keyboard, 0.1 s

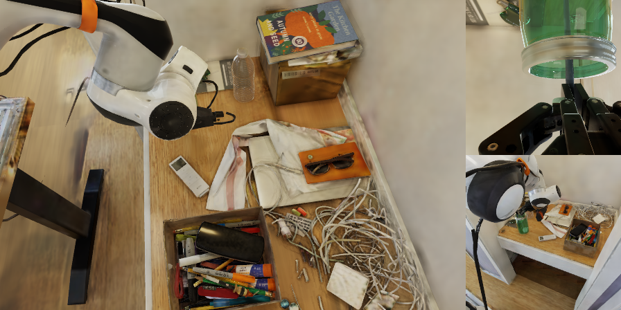R -160 576 541, -18 55 82, -98 0 -22, 9. Camera 769, 0 89 46, 100 0 0

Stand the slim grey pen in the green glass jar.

> f2 x9
